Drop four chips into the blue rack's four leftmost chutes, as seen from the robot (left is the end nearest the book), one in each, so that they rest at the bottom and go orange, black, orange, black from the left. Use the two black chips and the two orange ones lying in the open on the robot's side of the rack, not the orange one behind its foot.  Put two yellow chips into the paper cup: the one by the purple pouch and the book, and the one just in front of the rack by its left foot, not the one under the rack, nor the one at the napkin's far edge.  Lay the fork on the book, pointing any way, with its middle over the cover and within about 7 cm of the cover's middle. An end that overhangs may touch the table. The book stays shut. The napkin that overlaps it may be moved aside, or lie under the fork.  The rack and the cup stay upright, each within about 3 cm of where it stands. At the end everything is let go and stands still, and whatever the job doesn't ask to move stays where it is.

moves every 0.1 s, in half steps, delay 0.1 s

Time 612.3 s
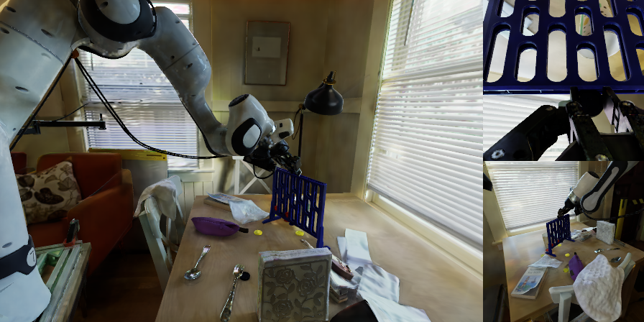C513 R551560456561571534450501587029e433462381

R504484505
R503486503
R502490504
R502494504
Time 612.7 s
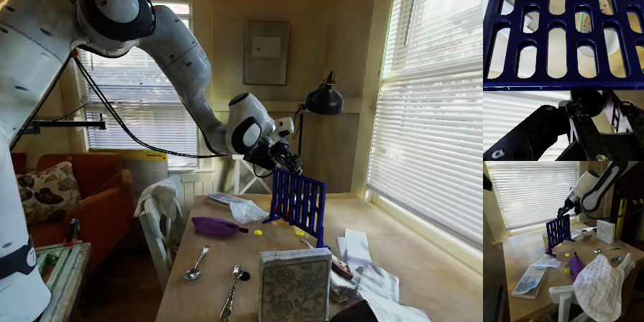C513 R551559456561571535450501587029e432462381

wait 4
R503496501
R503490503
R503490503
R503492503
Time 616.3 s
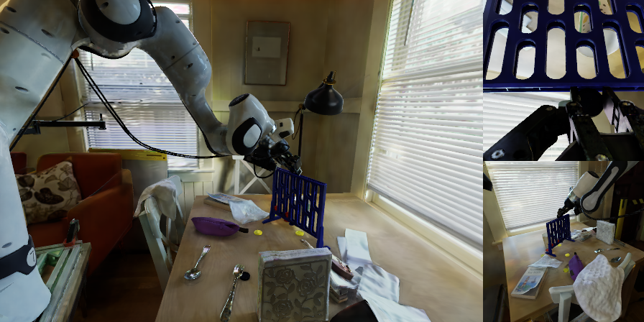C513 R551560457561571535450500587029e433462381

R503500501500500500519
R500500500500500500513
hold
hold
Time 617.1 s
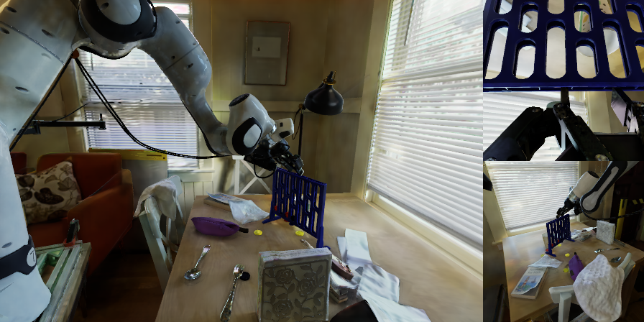C513 R551560457561571535450500587048e433463381

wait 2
R488492492499498503500
R474482485497498503500
R451478466492492508492
R426474448486486512492
R416476440483484516494
R412490424481482517500
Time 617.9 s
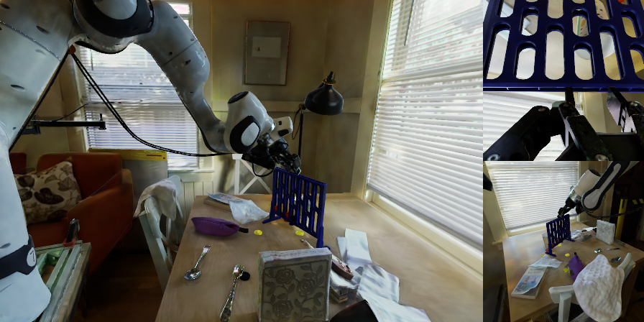C513 R548559455559573536447501585039e432460377

R413508415479480517500
R412526409476480516500
R427526424481484512500
R428530426481484512500
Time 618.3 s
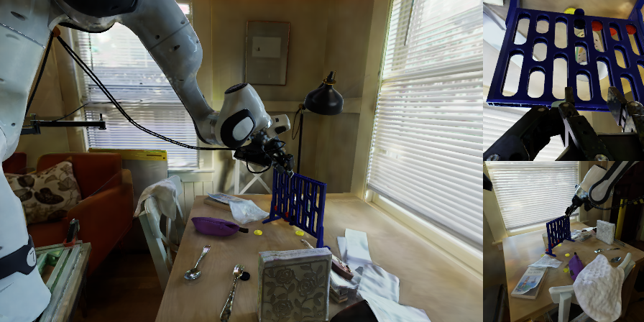C513 R539560446551579535440503580040e430453368

R426532427479482513500
R423536419478480514500
R436526429480484510500
R434526426480484510500
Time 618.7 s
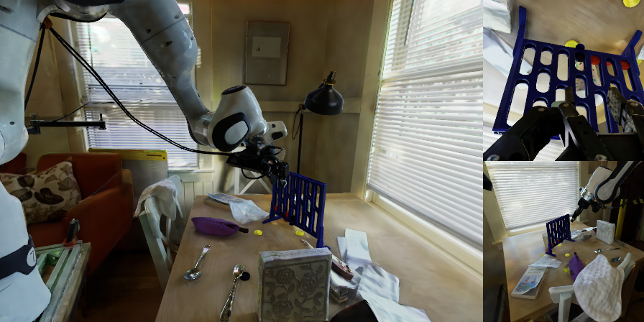C513 R532566438544584532433506574040e429451362

R432528424479484511500
R425532419477482512500
R437522431480486508500
R435524427480484508500
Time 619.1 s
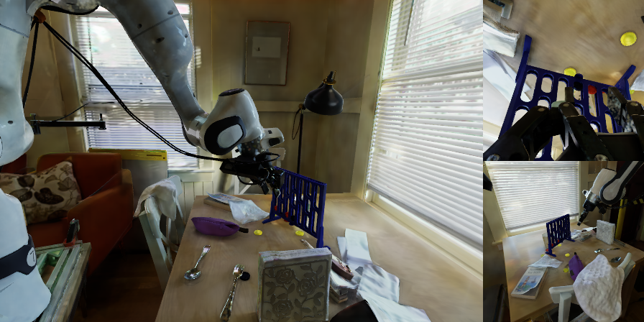C513 R525572429537588529427509568040e427449358

R433526424477482507500
R429532417475480508500
R440522428479486507500
R439522426479484507500
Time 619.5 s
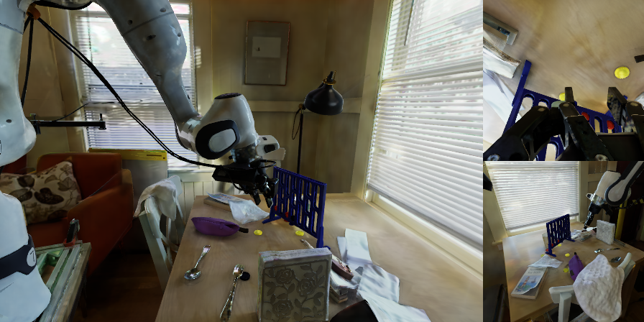C513 R518578421532592524421512561040e426448356

R437524422476482506500
R433528413474480504500
R442520424477484503500
R443522422477484503500
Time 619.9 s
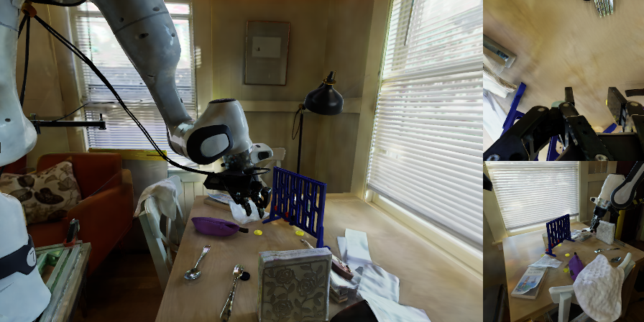C513 R511583413528594519416514553040e424446355

R440524419475482502500
R435528412473480503500
R444520428477484501500
R445520430479486502500
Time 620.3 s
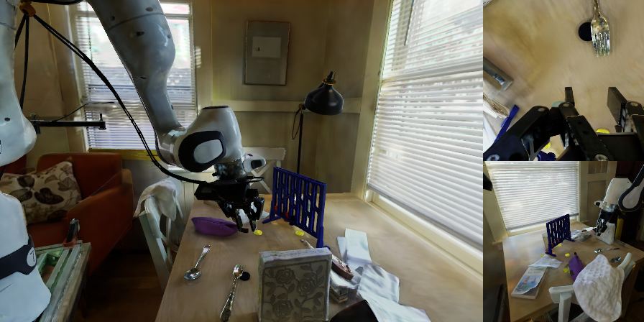C513 R504589403525596512411518543040e423446354

R442522429480488500500
R437528422480488500500
R449518439484492498500
R454524448481488497500
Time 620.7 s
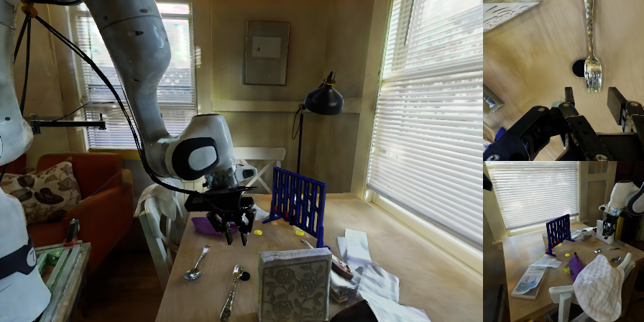C513 R499594395523597506408520533040e422446354

R462528455479482496500
R471522467483486496500
R484534478488494498500
R496540486493498499500
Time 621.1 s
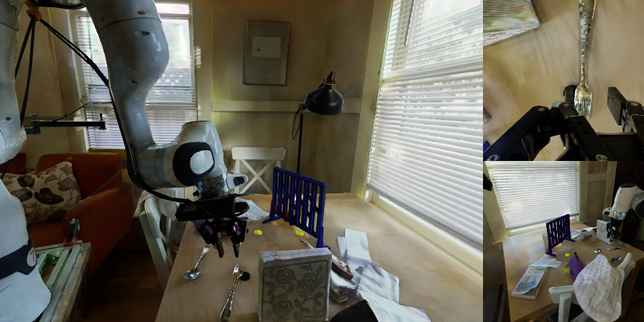C513 R493599387524597498405524521040e423446356

R505544491
R511542495
R512534497
R510528498
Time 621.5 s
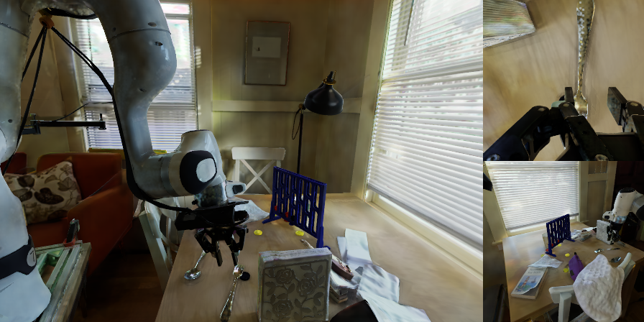C513 R493605386524597496405524519040e427449359

R509522496
R507520497
R507520495
R507520495
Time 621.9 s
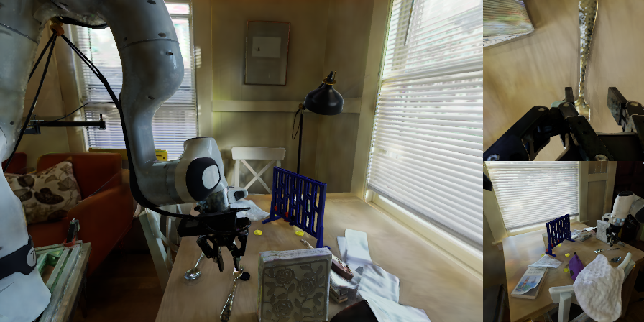C513 R494609386524597496405524519040e430452361

R507516495
R505510496
R503504497
R503500497
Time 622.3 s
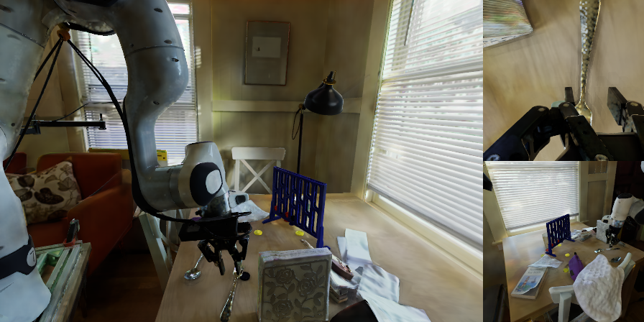C513 R494611386524597496405524519040e432454363

R501498497
R500498496
R500498496
hold
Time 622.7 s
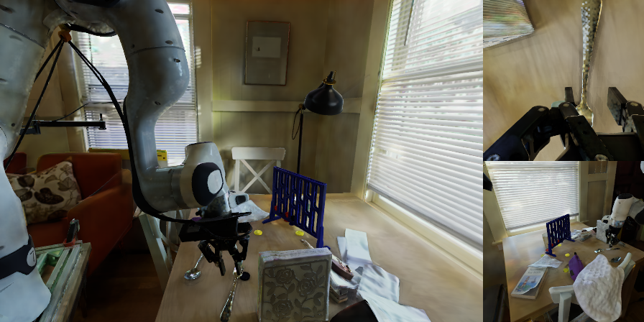C513 R494611386524597496405525519040e432454364

hold
hold
hold
hold
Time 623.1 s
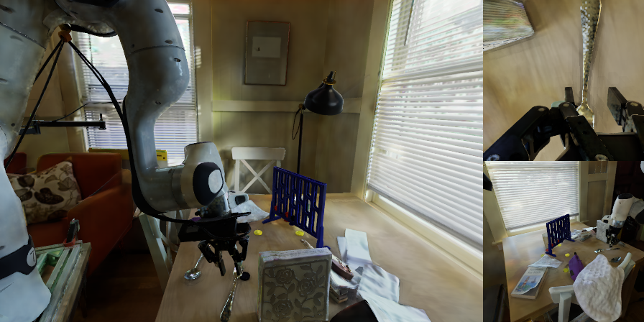C513 R494611386525597496405525521040e432454364

R504508505500500506500
R508516510502502514500
R510530509501502517500
R512538502500500515500
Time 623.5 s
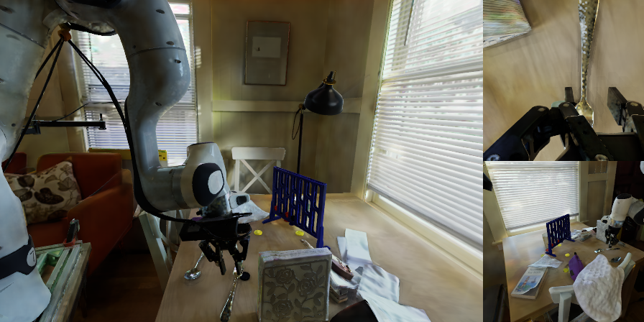C513 R495612387522597496405522522040e434454362

R509536496500498511500
R505536496499498509500
R502532499499498507500
R503528501
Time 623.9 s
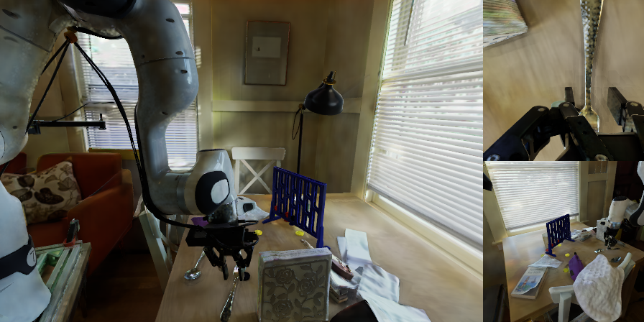C513 R496616387518598497404518523040e439458360

R503524501
R503520501
R503520501
R503520501
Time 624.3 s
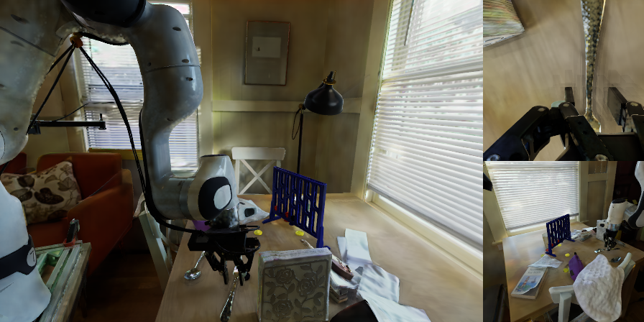C513 R497619387517598496404518523040e441460361

R503516501
R503510501
R501506502
hold
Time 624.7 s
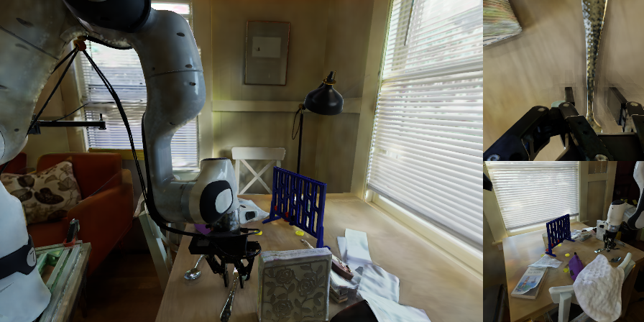C513 R497622387517599496404517523040e442461362

hold
hold
hold
hold
hold
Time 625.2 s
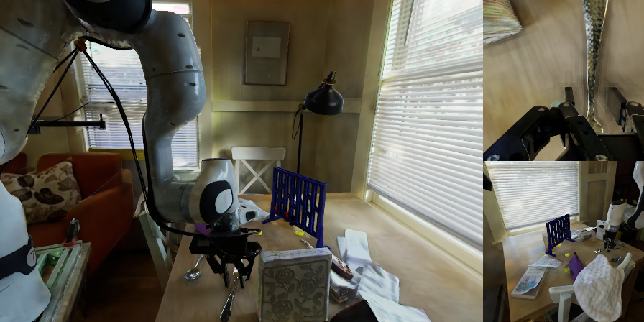C513 R497622387516599496404517523040e442462362

hold
hold
hold
R497500499500500500460
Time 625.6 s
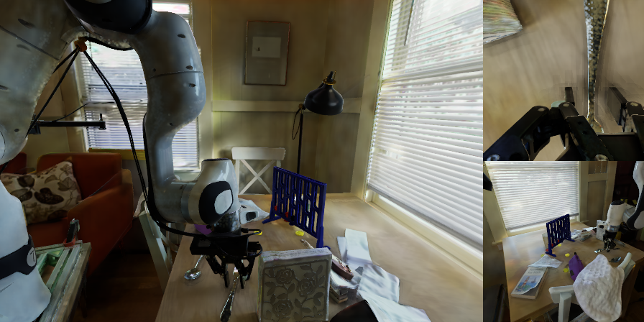C513 R497622387516599496404517522040e442462362

R497500499500500500460
R497484499500500500462
R496468500500500500472
R492432501500496500481
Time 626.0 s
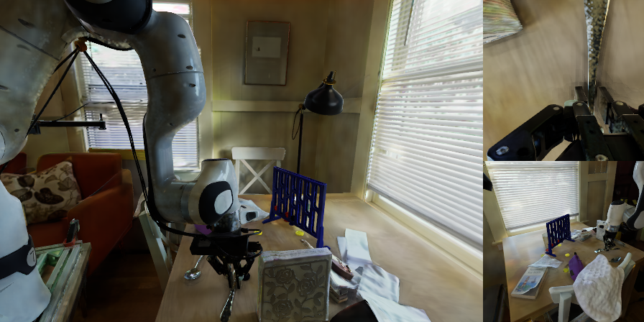C513 R497622387516599497404517522014e442461362

R487396501500492500491
R484374520497480499493
R480362536497470497493
R476392556494468496493
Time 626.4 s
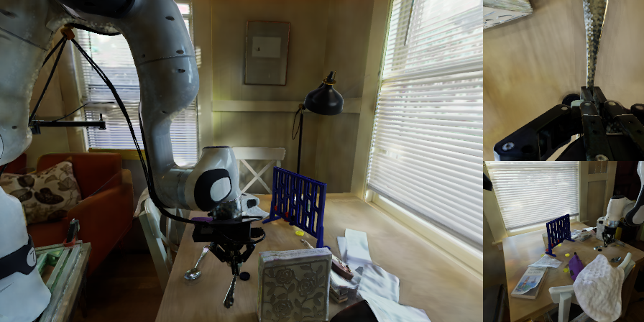C513 R498612392517599500403517516007e437456358

R473428570494472496493
R471460577493476499493
R480482552494486500493
R489490557494486500493
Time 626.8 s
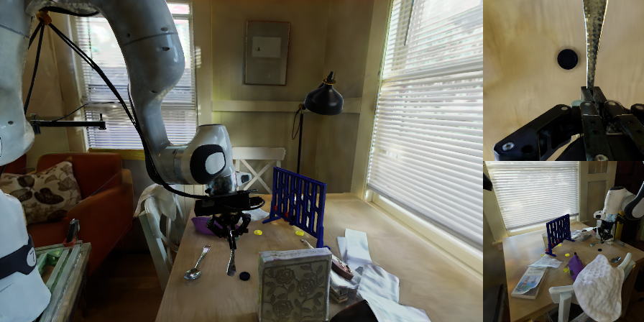C513 R494602403519598502402519502007e430450357

R498490564495486498493
R501490580495482498493
R503494564496486500493
R503496570496484500493
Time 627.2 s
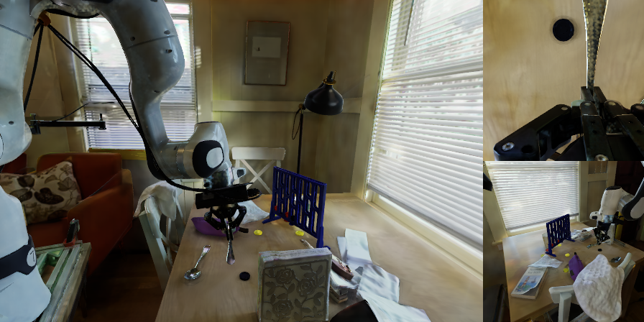C513 R492601413519598503402519494007e429450360

R505498574496484500493
R503498585497482497493
R504498568495486498493
R504498572495486498493
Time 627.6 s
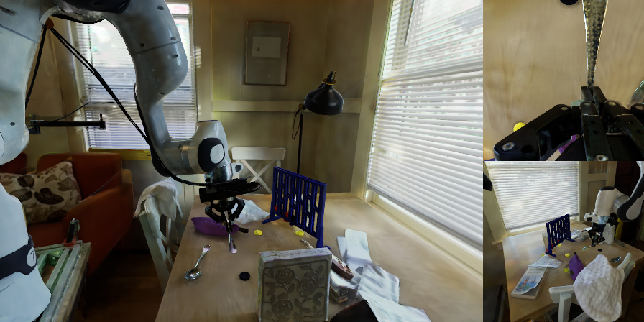C513 R491601424519598505403520486007e430452363

R506498576495484498493
R506496586497482497493
R508498566497486497493
R508498570497486497493
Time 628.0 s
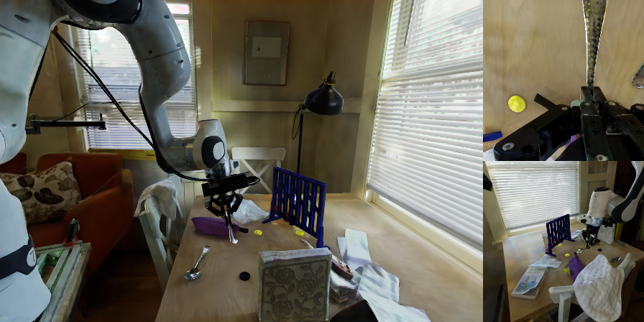C513 R489600436520598507405521478007e432455367

R507498575495484498493
R507498588497480497493
R508496570497486497493
R507498573497486497493
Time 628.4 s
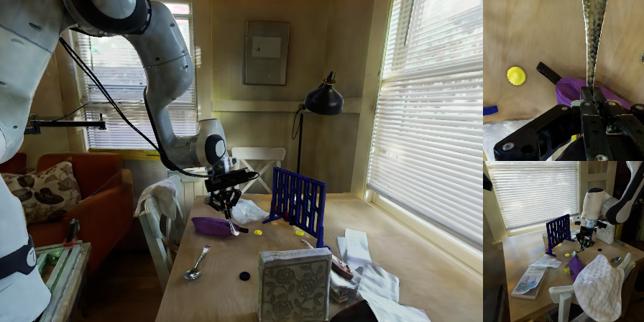C513 R488600447520598509407521470007e433457371

R508498577497484497493
R509496589497482497493
R510496570497486497493
R509498574497486497493
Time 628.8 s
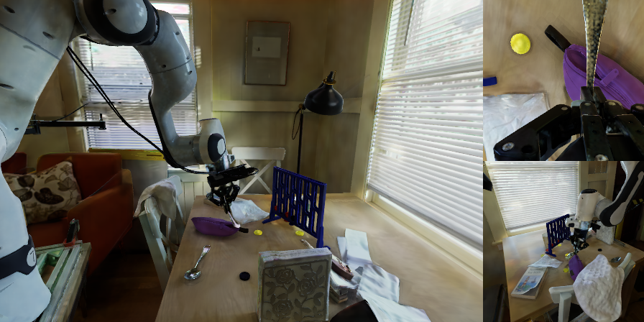C513 R487600458519598511410522463007e435461375

R509498579497484497493
R508496592497482497493
R510496572497486497493
R510496576497486497493
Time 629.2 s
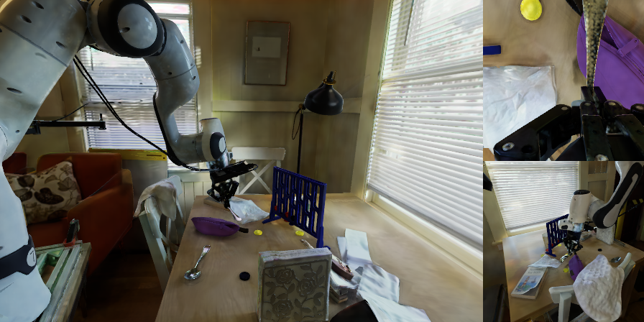C513 R486600468519597512413523456007e436464379

R510498580497486497493
R510496591497484497493
R508496572497488497493
R508496577498486496493
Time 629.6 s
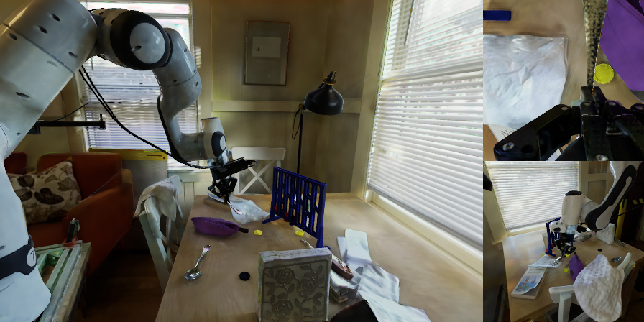C513 R485600480519597514418523448007e437469384

R511496582499486498493
R511496593499484498493
R513496573497488499493
R511496578497488499493
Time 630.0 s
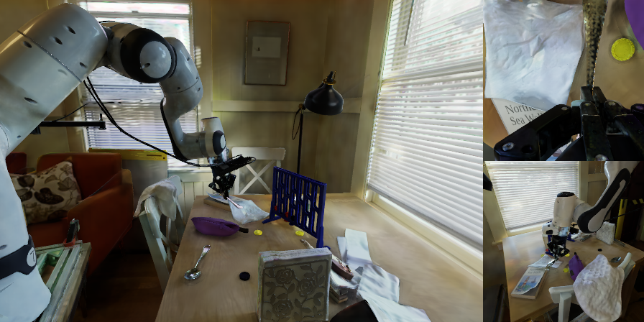C513 R484600490519597516422525442007e438474388

R511496582499486498493
R510494596499484498493
R511496573499490498493
R511498578498490501493
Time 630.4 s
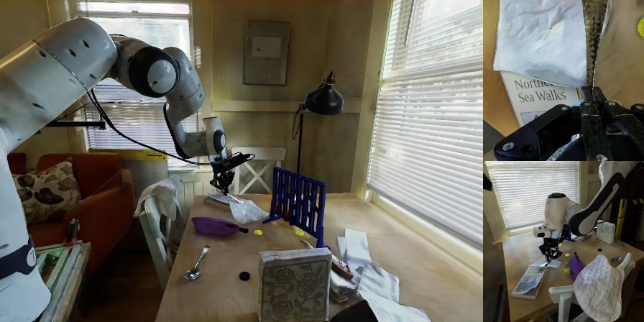C513 R483600503518597518429526435007e438481394

R512498582498490501493
R511496595500488500493
R514496574500492500493
R513504579500490500493
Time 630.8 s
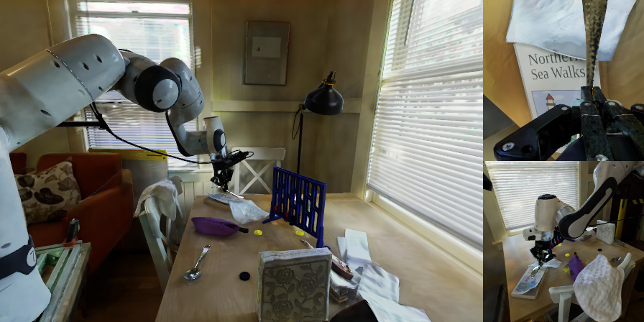C513 R482600514517597519434526430007e437489400

R514510581500486500493
R516512584500486500493
R518510564500492500493
R521524541500494500493
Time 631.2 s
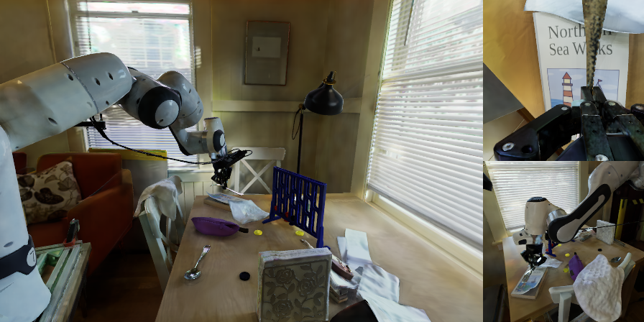C513 R480602525516596521441527424007e435498405

R524534520500494500493
R525538509
R526534504501496502493
R524526505
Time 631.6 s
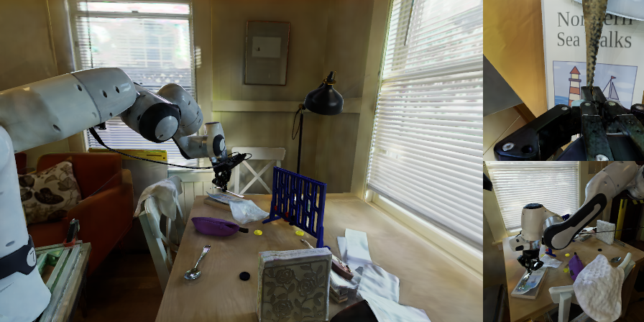C513 R480607529515596522445527421007e434507408

R522518506
R520512507
R518510508
R518508508
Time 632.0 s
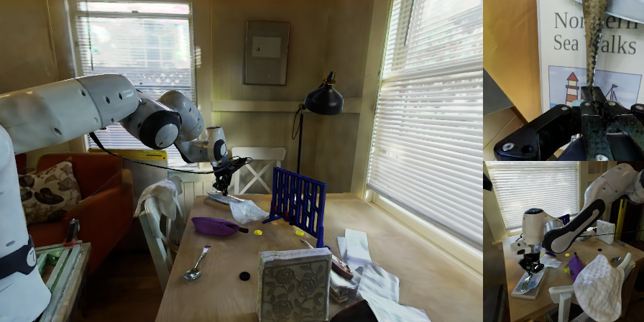C513 R480612529514597522446526420007e434511409

R520510507
R519506505
R521500504
R521496504
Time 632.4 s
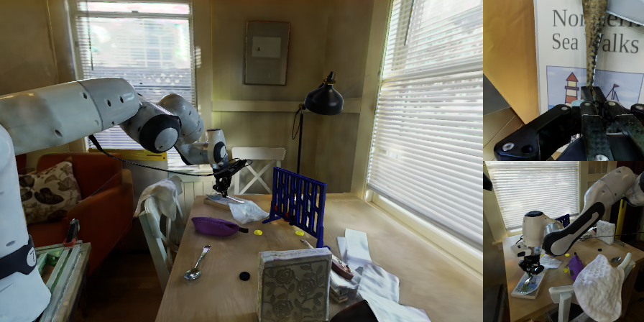C513 R480614529514597522446526420007e433513410

R521492504
R521492504
R520492502
R518494501
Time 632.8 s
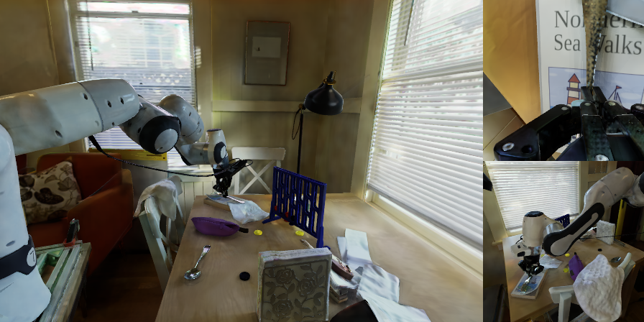C513 R481614529514596522446526420007e433514410

R513498499
R506500498
R502500495
R498500496
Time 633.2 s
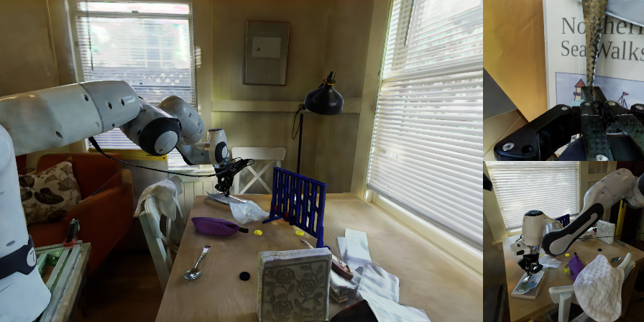C513 R483614530515596523445528421007e433515410

R498500496
R497498497
R497498497
hold
hold
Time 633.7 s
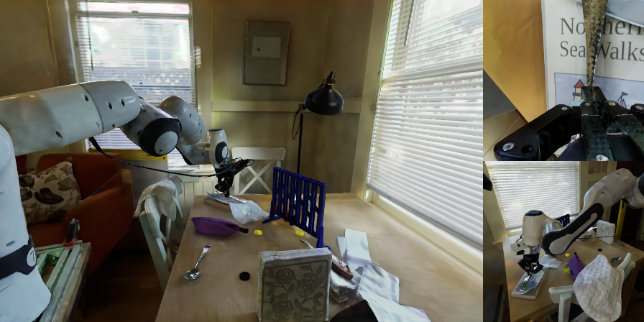C513 R483614530515596523445527421007e433515410

hold
hold
R501500497499500498525
R501500497499498498525
R498484494499500498525
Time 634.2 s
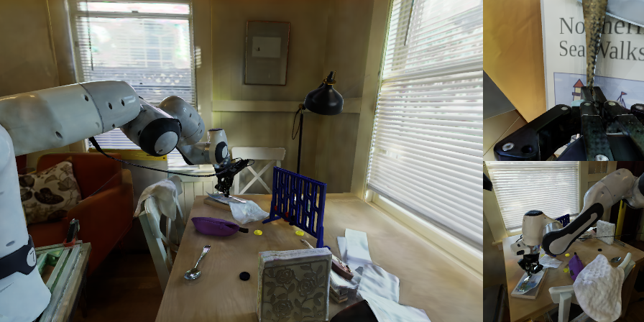C513 R483614530514596523445527421011e433515410

R496468491499500498516
R489434479494502496507
R483404464491504493500
R484404435485510491515
